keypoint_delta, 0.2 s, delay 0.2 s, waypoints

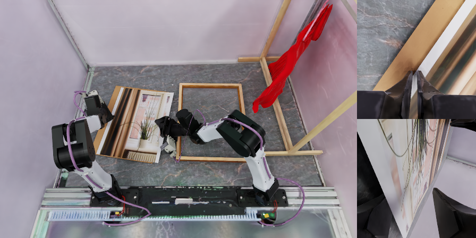R -117 920 493, -88 45 16, -45 -89 7, 54. L -380 927 557, -17 71 69, 89 -18 41, 8. Camera 952, -3 87 50, 100 3 0

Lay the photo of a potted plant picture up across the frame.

R509496499501503500497495500 L504501495512506497504508493
